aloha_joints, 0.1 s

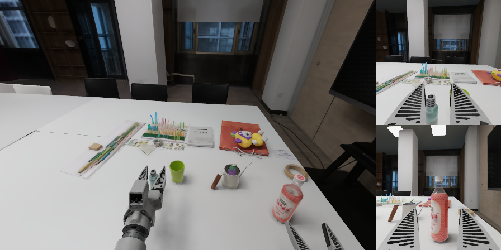R joints -114 -43 -11 -102 8 63 -40, 287 -341 121, 100 -5 9, -5 -100 0, 99. L joints 62 60 50 -136 -28 -9 63, 481 153 157, 100 -2 -10, -2 -100 1, 61. Base. Camera 43 25 618, 87 0 -50, 0 -100 1
[1.081, 1.047, 0.880, -2.379, -0.487, -0.156, 1.106, 0.51, -1.993, -0.754, -0.184, -1.775, 0.142, 1.100, -0.690, 0.82, 0.000, 0.000, 0.000]

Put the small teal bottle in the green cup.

[1.159, 1.022, 0.801, -2.375, -0.494, -0.141, 1.106, 0.52, -1.993, -0.754, -0.184, -1.775, 0.142, 1.100, -0.690, 0.83, 0.000, 0.000, 0.000]
